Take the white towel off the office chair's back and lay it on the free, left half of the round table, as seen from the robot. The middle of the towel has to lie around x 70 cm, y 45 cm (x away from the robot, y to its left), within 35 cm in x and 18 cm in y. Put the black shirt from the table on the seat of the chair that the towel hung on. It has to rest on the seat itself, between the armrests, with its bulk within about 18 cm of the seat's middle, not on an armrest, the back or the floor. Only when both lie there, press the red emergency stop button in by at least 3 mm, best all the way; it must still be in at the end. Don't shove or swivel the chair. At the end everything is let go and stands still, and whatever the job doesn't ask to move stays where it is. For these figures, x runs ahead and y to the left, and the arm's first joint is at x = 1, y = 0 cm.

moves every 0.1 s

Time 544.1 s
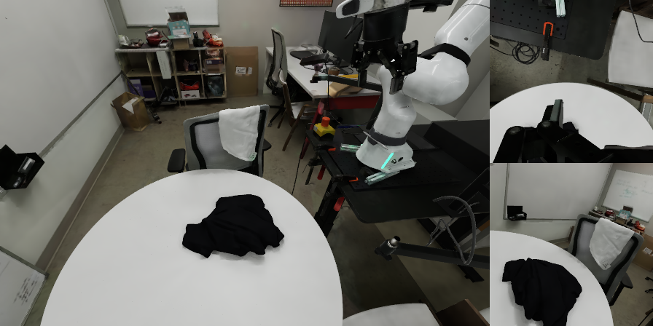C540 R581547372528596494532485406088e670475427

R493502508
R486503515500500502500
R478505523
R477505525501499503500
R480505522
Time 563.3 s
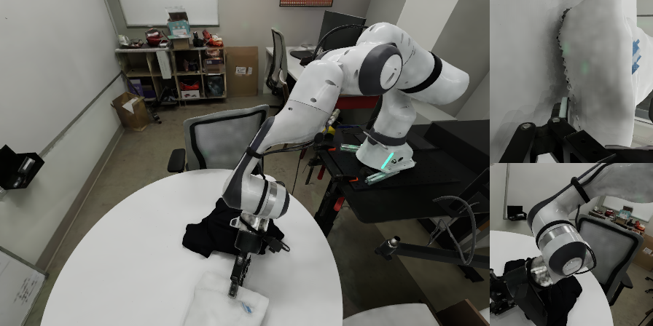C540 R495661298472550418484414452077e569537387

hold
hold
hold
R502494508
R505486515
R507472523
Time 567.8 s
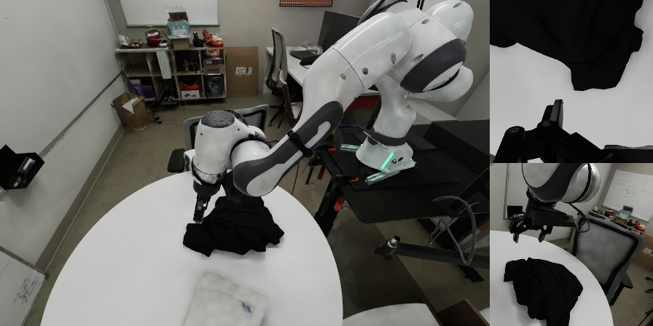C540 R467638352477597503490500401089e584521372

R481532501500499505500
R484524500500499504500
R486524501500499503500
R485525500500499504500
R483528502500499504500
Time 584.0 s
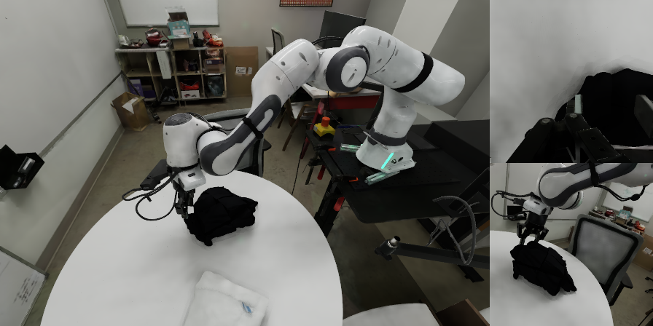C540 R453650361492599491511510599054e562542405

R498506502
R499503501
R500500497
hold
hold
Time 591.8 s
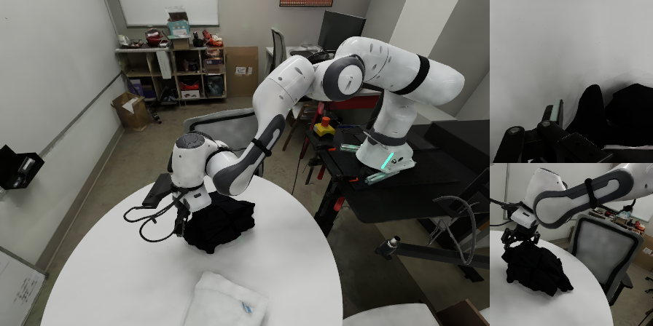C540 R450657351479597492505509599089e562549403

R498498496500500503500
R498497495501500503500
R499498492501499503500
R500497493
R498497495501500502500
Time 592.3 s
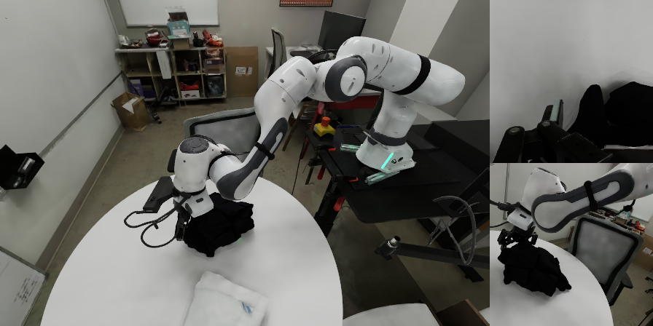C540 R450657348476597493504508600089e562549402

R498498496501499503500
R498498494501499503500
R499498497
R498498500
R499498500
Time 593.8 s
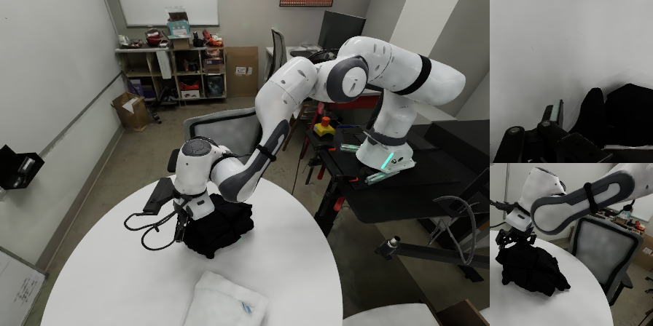C540 R450657346474596493502507600089e562549401

hold
hold
hold
hold
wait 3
R501493500
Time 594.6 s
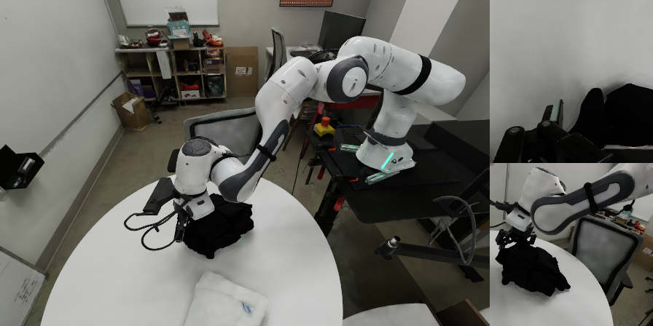C540 R450657346473596493502507600089e563548401

R502486500
R505483495501498500500
R507486491501496500500
R508495487501495500500
R506500489501495500500
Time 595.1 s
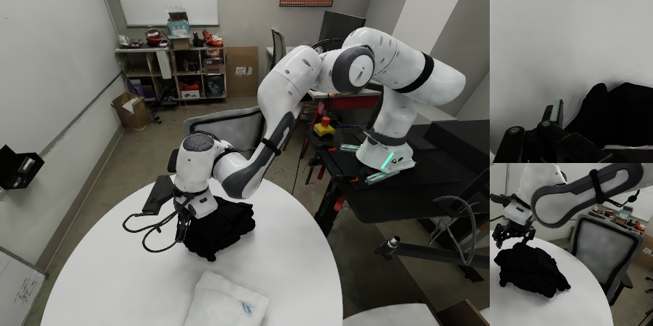C540 R452651342473596494497506600089e563542400

R504502491501496500500
R503501492
R502501494500498500500
R501502495
R501504494500498500500
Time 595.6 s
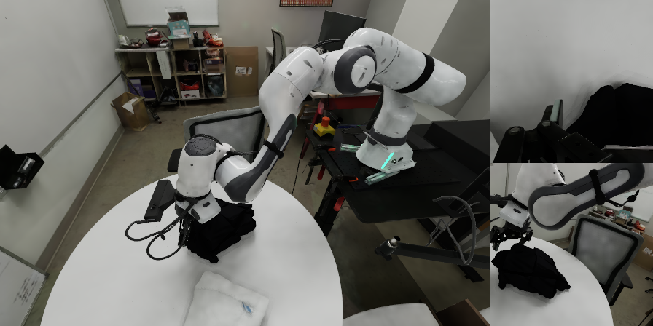C540 R454651339473596494493504600089e564542399

R501505493
R501505494
R499502497
hold
hold
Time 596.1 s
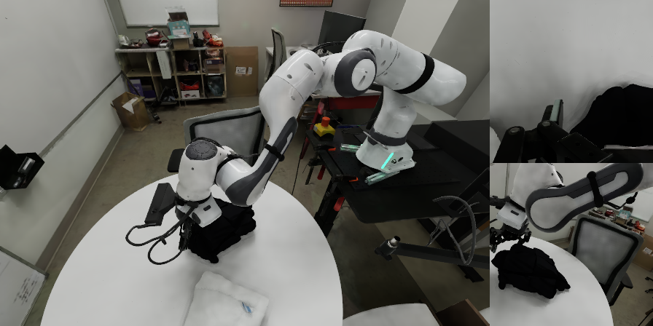C540 R454652338473596493492504600089e564543398

hold
hold
hold
hold
hold
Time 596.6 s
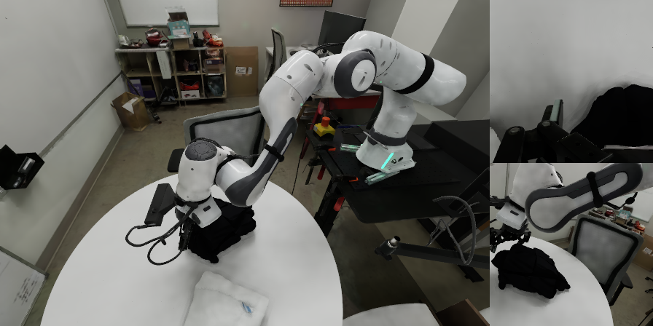C540 R454653337473596493492505600089e564544398

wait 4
R502498499500499499500
R503496497499499499500
R504494496498499499500
R505496496498499499500
R506497495497499499500
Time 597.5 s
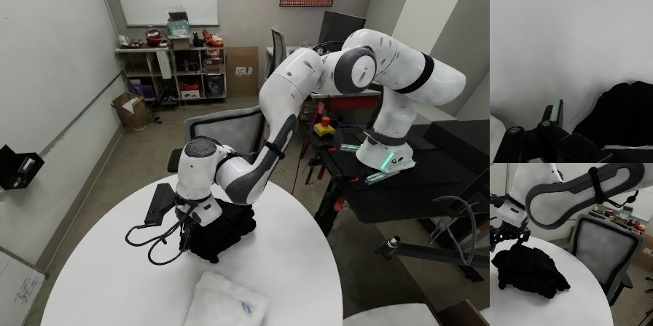C540 R455651335475596491490507599089e563543398

R505499496
R505500497498500499500
R505501497498500499500
R504501496498499499500
R502503498
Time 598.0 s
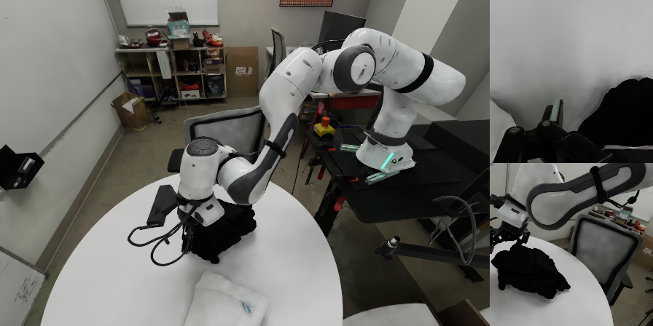C540 R457651334476596488489510599089e563542399

R500505499
R499506499
R499506498
R498506498
R499505498
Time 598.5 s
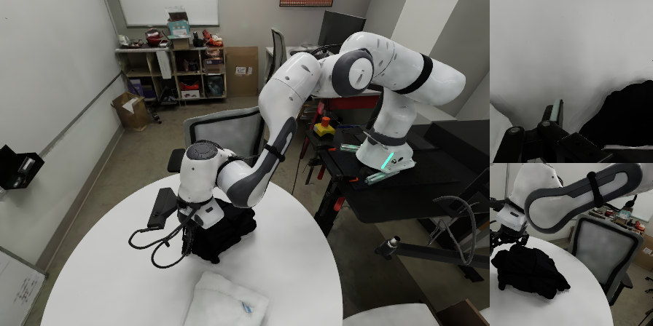C540 R457654333476596487489510599089e563545399

R498506499
R499506498
R499505499
R499506499
R498506499
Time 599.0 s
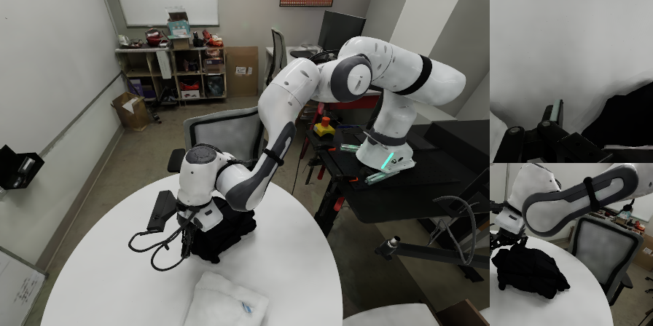C540 R456657333476596487489510599089e563548398

R499507499
R499507499
R500508499
R500508499e499510502
R500509499e500512502
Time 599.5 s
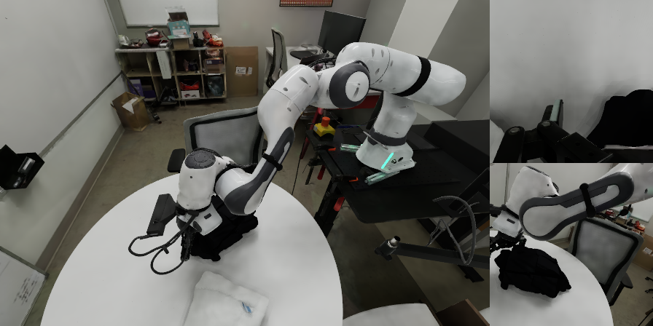C540 R455660332476596487489510599089e563553397

R499508500
R499506499
R501507497
R500508498
R500509498
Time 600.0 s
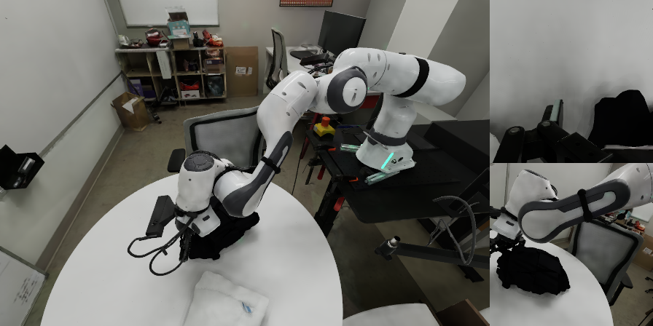C540 R454662332476596487489510599089e564556397

R502507498
R504506498
R505505499
R505505499
R504505499
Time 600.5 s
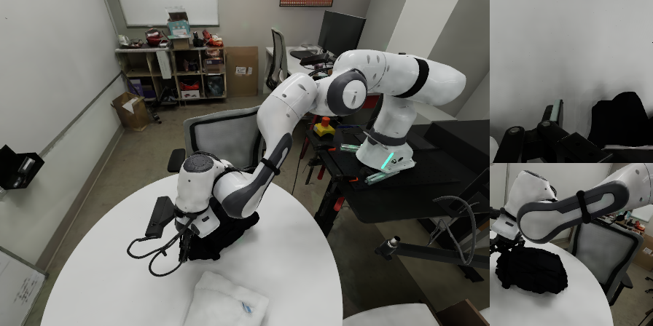C540 R453662332476596487489510599089e564558397

R504505499
R504505499
R504505499
R504505499
R504505499
R504505499497501498500
R504506499493501497500
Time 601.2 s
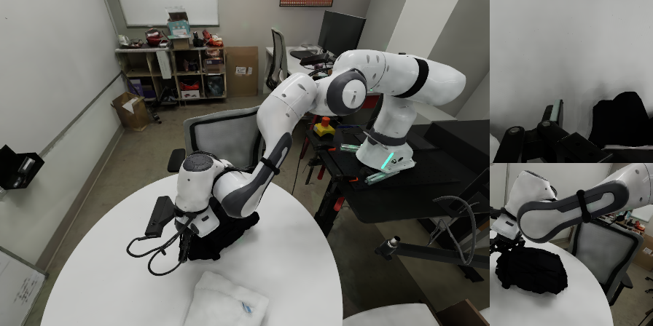C540 R454662332477596485490513599089e564558398

R503506500490501497500
R503507501488502496500
R503505500488502496500
R500501499488501497500
R501500499489501497500
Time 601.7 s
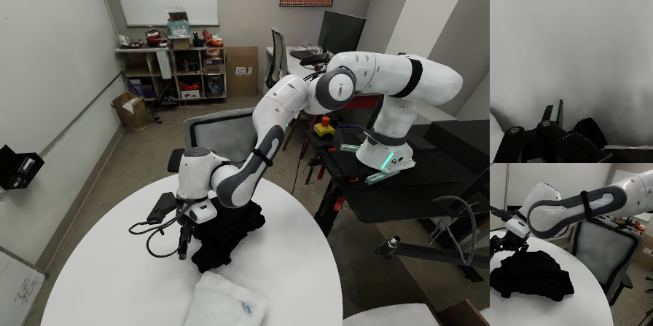C540 R454664333482592466495533594089e562560405

R502501499490501497500
R501501499491501497500
R501500498492501498500
R501500498496500499500
R501500498e500505504
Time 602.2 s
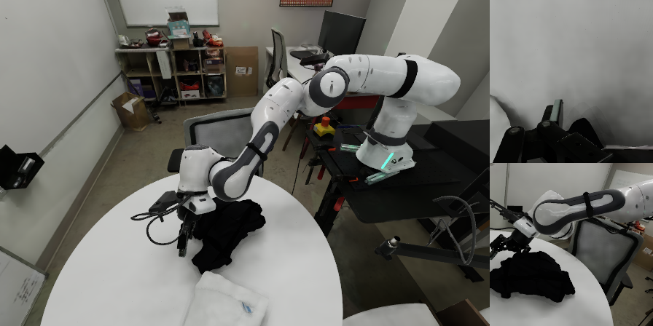C540 R454664333484588456498545589089e561563410

R501499496e500504502
hold
hold
R501499498
hold
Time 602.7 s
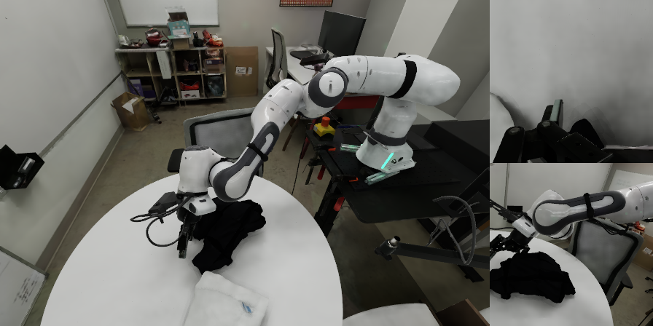C540 R454664332485588456498545589089e562564410

hold
hold
hold
hold
hold
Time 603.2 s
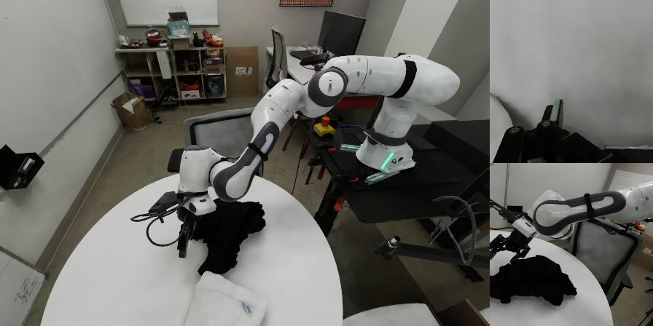C540 R454664332484588456498545590089e561564411

hold
hold
hold
hold
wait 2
R498489500
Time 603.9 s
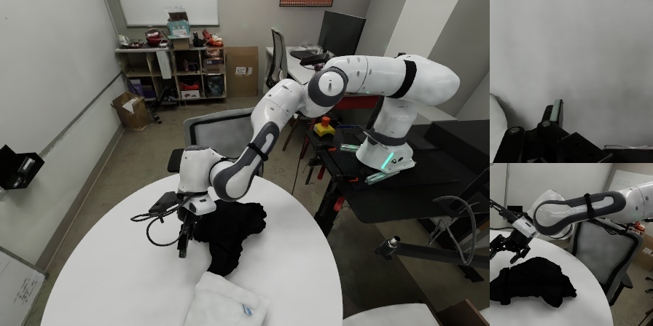C540 R454664332484588456498545589089e561563411

R497478501
R498468502501501499500
R500467503501502498500
R502467503504505497500
R504467503507508495500
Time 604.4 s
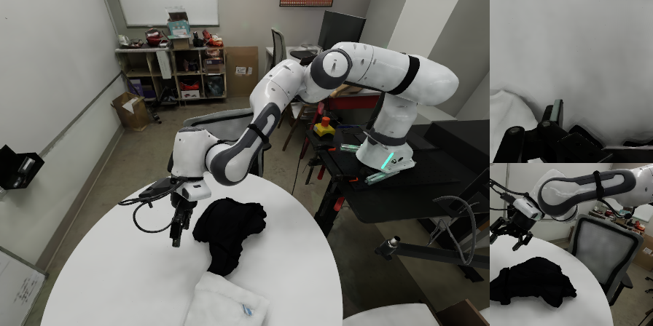C540 R453647334485590460505541591089e560551413

R506468501510511494500
R506470500511513494500
R507477501511515494500
R507479501510515494500
R508486499506516495500
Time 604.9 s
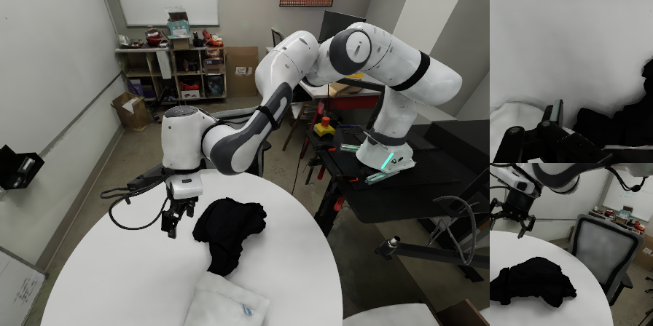C540 R457633334488597480533523591089e563536406

R509492496504517496500
R512499496502517496500
R512499495501518497500
R512497495501518497500
R512498495501518497500
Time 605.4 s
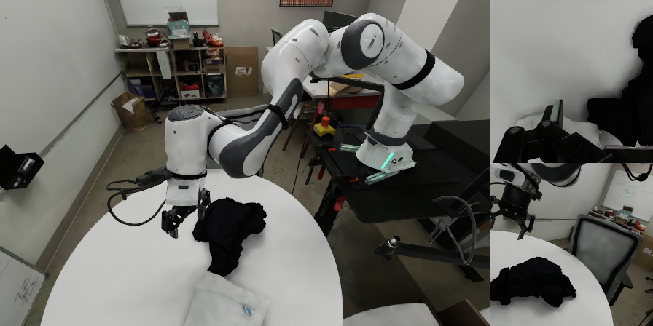C540 R463632332489599487563517575089e565530402

R512499494501518497500
R512499494501518497500
R512498494501518497500
R512497495501517497500
R512498495501517497500
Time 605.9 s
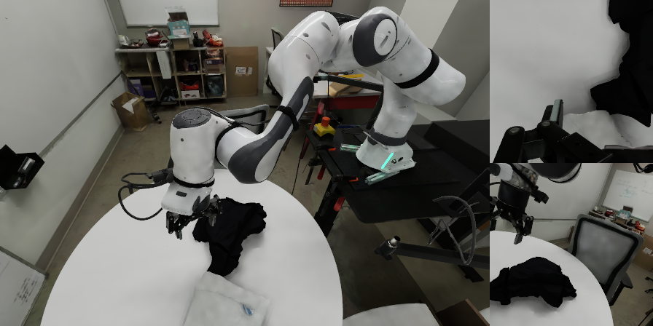C540 R469631329491599492586512550089e567526398

R513499495501518497500
R512499494501518497500
R512498494501518497500
R512497494501518497500
R512498494501517497500
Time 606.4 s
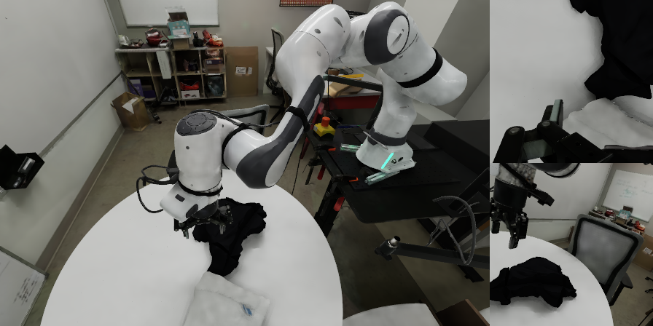C540 R475631326494600497598506517089e570523395

R513498494501517497500
R511498494501517498500
R507498496501510499500
R506498497500508498500
R506499498500510498500
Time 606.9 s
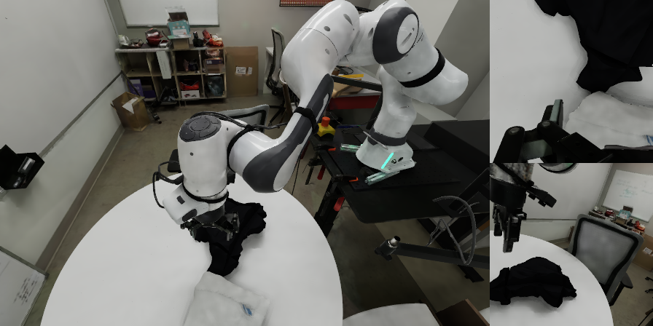C540 R480630324497600499600502493089e571521392

R506498497500509498500
R506498495501507499500
R506499496501507499500
R506499496500509498500
R505499497500507498500
